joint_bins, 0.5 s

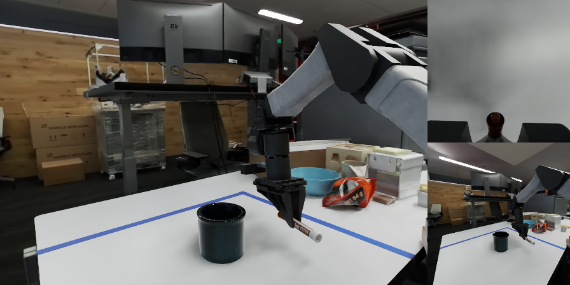R joints -16 140 112 -70 0 -3, 375 -110 61, -13 4 -99, -22 -98 -1, 14. Camera 54 342 311, 80 -59 -14, -60 -80 -2

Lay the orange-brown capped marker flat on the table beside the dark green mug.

127 133 114 147 128 126 0
